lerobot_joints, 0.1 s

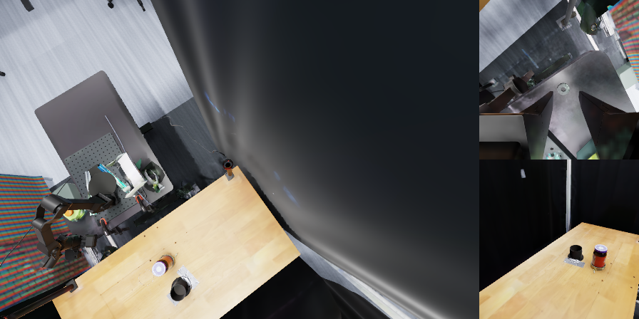R joints -62 89 43 -42 0 -30, 109 -204 17, 1 -2 -100, -53 -85 1, 33. Camera 369 606 1264, -15 9 -98, 53 85 0
{"j1.pos": -61.7, "j2.pos": 89.0, "j3.pos": 42.6, "j4.pos": -42.4, "j5.pos": 0.1, "j6.pos": -29.7, "grip.pos": 38}

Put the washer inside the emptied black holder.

{"j1.pos": -61.3, "j2.pos": 91.4, "j3.pos": 39.9, "j4.pos": -37.3, "j5.pos": 0.1, "j6.pos": -29.7, "grip.pos": 33}
